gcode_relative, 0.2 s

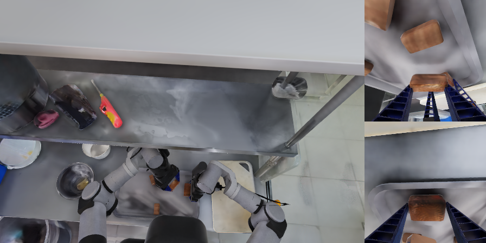R 336 -76 21, 0 17 -99, -100 -1 0, 68. L 346 7 50, -22 -34 -91, 82 -57 1, 54. Camera 79 -28 1237, 47 2 -88, 6 -100 2

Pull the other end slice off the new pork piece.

T1 G91 G1 X-0.6 Y-0.8 Z-0.3 A-0.2 B-0.2 C-0.3 S63.1
T2 G91 G1 X3.2 Y10.5 Z-3.0 A0.1 B0.1 C-12.7 S50.2
